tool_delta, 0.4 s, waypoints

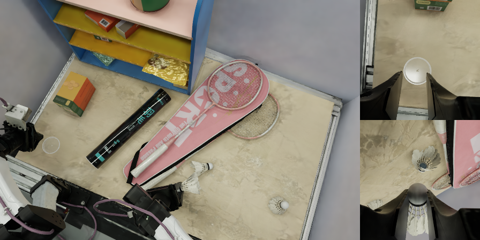R -5 927 49, 19 89 40, -28 -35 90, 22. L -503 912 233, 21 71 67, 96 -1 -29, 32. Camera 1047, 0 95 30, 100 0 0

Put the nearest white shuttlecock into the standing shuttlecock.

R444514499471489543478 L499500500500499500501
